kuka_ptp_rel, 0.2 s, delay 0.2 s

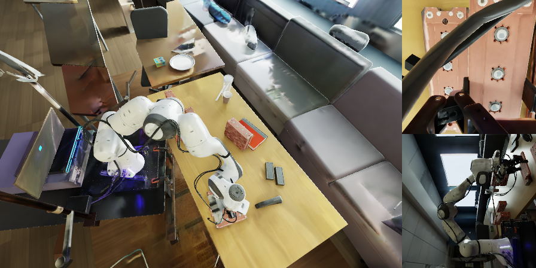R joints 0 48 -30 -105 38 143 -66, 548 -302 79, -1 1 -100, -20 98 1, 61. Camera 379 -481 1173, 6 53 -84, 100 -10 1

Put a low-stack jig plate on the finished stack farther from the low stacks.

PTP_REL {A1 -0.09, A2 -0.16, A3 0.13, A4 -0.12, A5 -0.20, A6 0.08, A7 0.11}
GRIP(20.5)
